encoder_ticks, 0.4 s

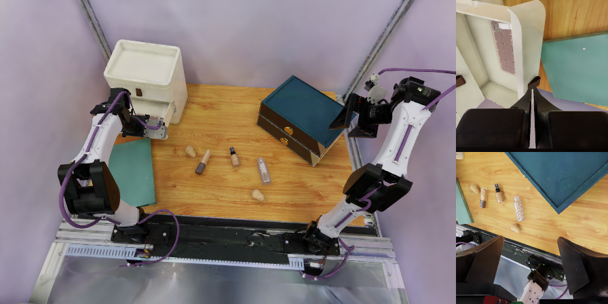R joints -27 99 116 -92 -38 -19, 313 -359 302, 45 45 -77, 6 -88 -48, 85. L joints 9 85 70 -52 12 101, 352 360 171, 42 -14 -89, -90 5 -43, 0. Camera -182 6 949, 51 1 -86, 5 -100 3
1739,3178,3367,996,1619,1834,85,2148,3010,2850,1459,2180,3199,0

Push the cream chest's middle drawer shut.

1739,3178,3367,996,1619,1834,85,2196,2901,2603,1716,2283,3216,0
